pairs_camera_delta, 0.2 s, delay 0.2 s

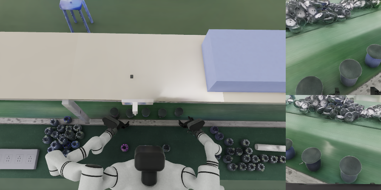R 291 174 1310, -28 -35 89, 93 -34 16, 66. L -135 176 1305, 34 -31 89, 86 48 -17, 66. Camera 1360, 1 -36 -93

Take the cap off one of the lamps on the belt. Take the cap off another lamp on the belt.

R: position x=-23 y=-51 z=+28 rotation rx=+0.7 ry=+0.4 rz=-1.2 | L: position x=+35 y=-45 z=+26 rotation rx=+0.2 ry=+0.3 rz=+0.0
